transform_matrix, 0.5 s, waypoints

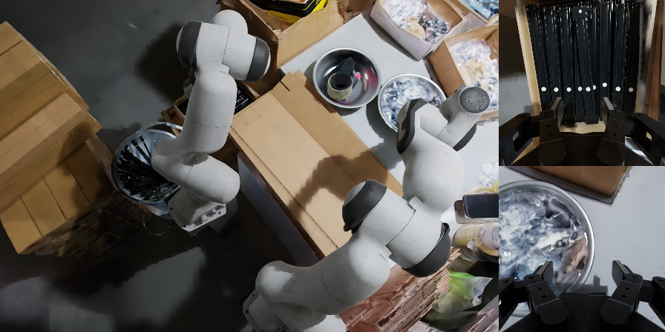R 747 -98 157, 34 1 -94, 2 -100 0, 70. L 255 589 -86, -1 0 -100, -4 -100 0, 46. Camera -32 -59 1249, 16 21 -96, 79 -62 0
right matrix: 0.941 0.021 0.336 0.747 0.021 -1.000 0.006 -0.098 0.336 0.002 -0.942 0.157; gripper: 0.070
left matrix: 0.999 -0.044 -0.006 0.255 -0.044 -0.999 0.001 0.589 -0.006 -0.001 -1.000 -0.086; gripper: 0.046

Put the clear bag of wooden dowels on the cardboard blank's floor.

right matrix: 0.943 0.013 0.333 0.789 0.012 -1.000 0.002 -0.095 0.333 0.002 -0.943 0.066
